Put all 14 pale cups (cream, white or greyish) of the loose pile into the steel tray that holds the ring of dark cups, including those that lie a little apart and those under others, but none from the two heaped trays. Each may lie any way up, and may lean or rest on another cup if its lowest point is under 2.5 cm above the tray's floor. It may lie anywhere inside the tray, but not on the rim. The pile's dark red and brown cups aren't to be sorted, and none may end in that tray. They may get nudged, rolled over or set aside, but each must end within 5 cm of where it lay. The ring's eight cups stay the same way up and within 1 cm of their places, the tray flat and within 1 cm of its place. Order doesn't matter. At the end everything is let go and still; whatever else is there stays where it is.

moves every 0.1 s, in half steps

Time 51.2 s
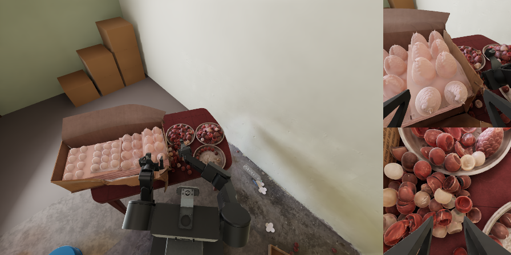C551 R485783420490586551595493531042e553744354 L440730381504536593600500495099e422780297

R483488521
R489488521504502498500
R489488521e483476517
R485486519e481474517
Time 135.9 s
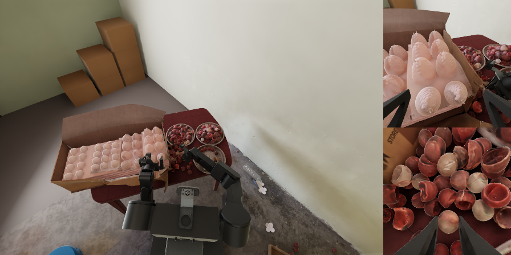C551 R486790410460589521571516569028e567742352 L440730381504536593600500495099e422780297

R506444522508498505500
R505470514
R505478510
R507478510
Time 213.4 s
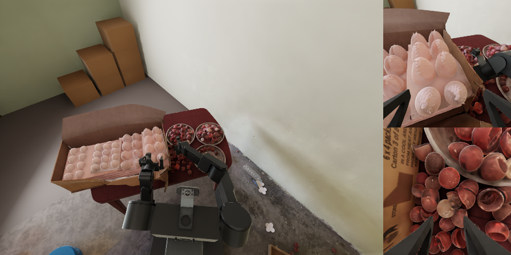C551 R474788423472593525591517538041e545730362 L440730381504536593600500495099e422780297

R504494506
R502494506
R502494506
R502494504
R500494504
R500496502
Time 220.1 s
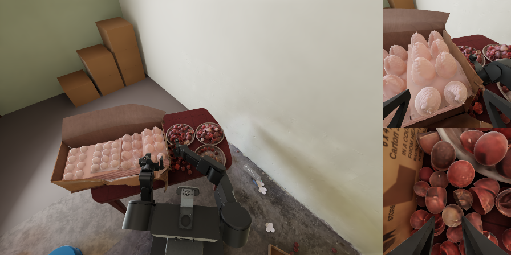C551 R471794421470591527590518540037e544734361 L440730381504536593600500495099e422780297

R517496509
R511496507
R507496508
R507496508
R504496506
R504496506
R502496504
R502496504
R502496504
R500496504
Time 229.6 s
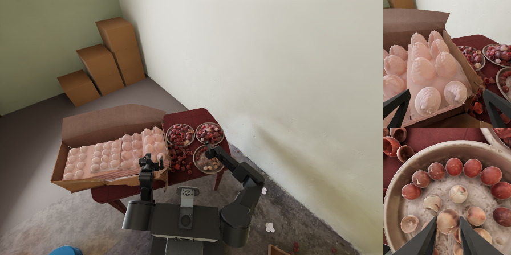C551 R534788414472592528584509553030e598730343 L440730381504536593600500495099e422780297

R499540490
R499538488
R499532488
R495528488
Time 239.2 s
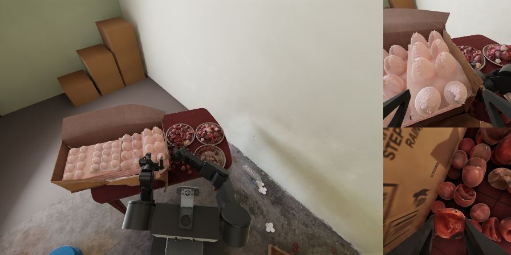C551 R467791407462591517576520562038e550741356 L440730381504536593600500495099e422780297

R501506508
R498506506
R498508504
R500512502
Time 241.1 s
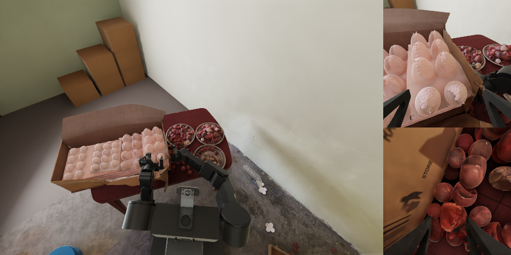C551 R467793406462591515576522561046e551741356 L440730381504536593600500495099e422780297

R535404508504502500500
R565388515512504497500
R589398508514504497500
R592412497512504495500
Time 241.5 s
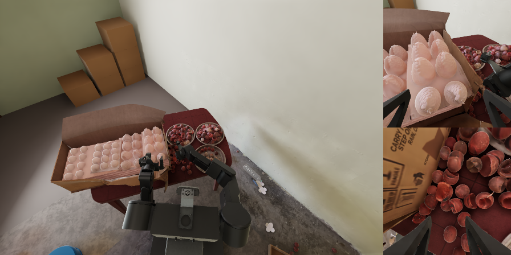C551 R479779405465592516579520558046e562738356 L440730381504536593600500495099e422780297

R580426494510502497500
R570430499512502499500
R566438501510502497500e568450501
R568442499510502497500e570442503
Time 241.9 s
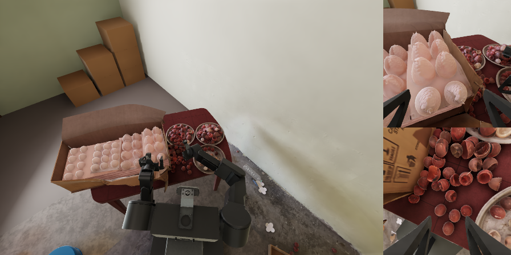C551 R490771402465592517580520556046e574735354 L440730381504536593600500495099e422780297

R574440503512502493500
R568446495510502495500
R566448493508502495500
R568442493508502497500e565438489
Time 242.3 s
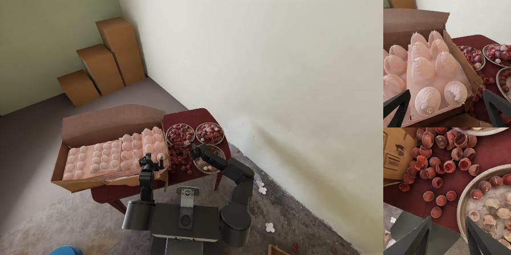C551 R504764399469593520582516555046e586728352 L440730381504536593600500495099e422780297

R564440499510504497500e564428491
R551452506512502493500
R532466498506500498500
R530474494
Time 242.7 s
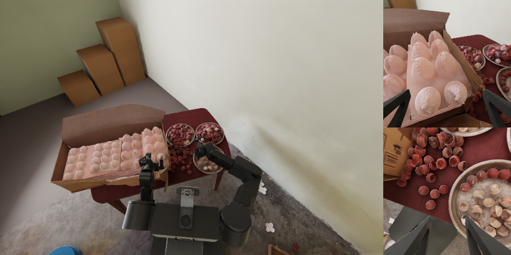C551 R512758398470593523583513554046e594720351 L440730381504536593600500495099e422780297

R538472497506502498500e535448491
R536470501506504498500e534440496
R532464506510500493500
R522472502506500498500
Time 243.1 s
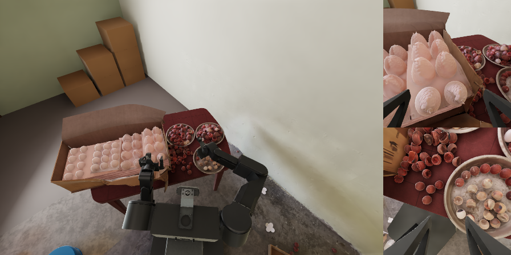C551 R517755398472593524584512553046e598714349 L440730381504536593600500495099e422780297

R520480501
R522478502e520460495
R522474502e520454497
R527470508508502493500
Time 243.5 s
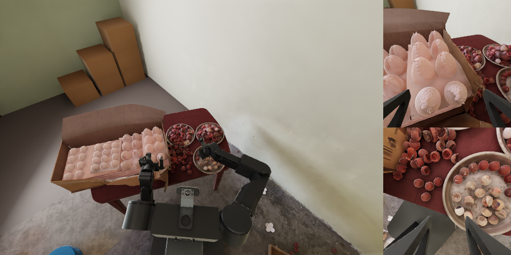C551 R520754397472593524584512553046e601710349 L440730381504536593600500495099e422780297

R516478505506502498500
R508484503
R510486503
R510486505
R510486505
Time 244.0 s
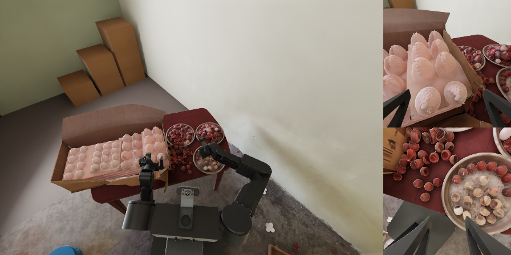C551 R520754397472593524584511553046e601709348 L440730381504536593600500495099e422780297

R510486505
R508486505
R504490504
R500496500
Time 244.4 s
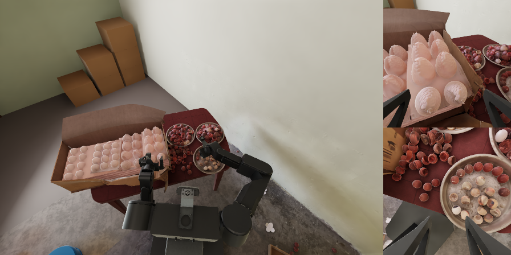C551 R521752397473593526584510553046e602708348 L440730381504536593600500495099e422780297

hold
hold
hold
hold
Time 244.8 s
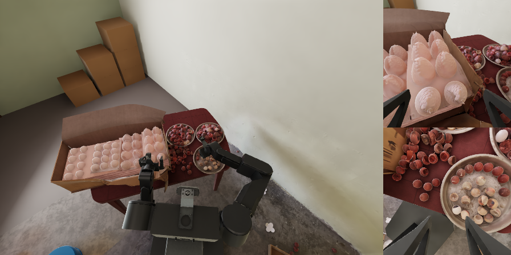C551 R521752397473593526584510553046e602708348 L440730381504536593600500495099e422780297

hold
hold
hold
hold
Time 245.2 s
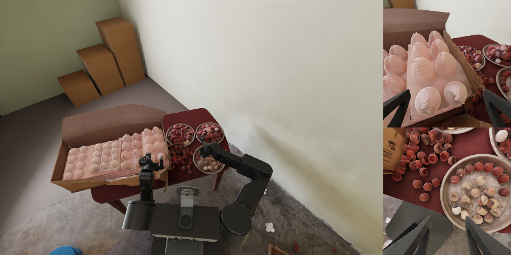C551 R521752397473593526584510553046e602708348 L440730381504536593600500495099e422780297

hold
hold
hold
hold
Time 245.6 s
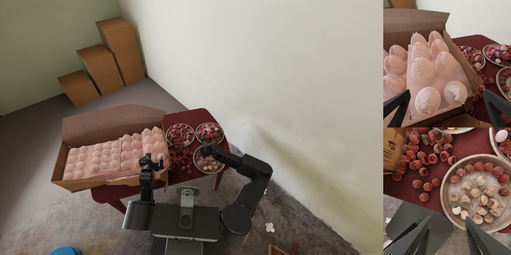C551 R521752397473593526584510553046e602708348 L440730381504536593600500495099e422780297

done
